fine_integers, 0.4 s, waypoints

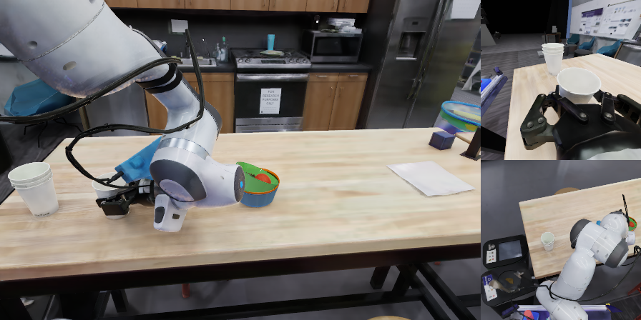R 447 -104 51, 22 92 -31, 97 -24 -2, 77. Camera -65 -459 459, 87 8 -49, 11 -99 2
44741,-10418,5119,-16440,-12781,-11715,7748

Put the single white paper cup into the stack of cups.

43570,-9845,9403,-16616,-12980,-11564,7714
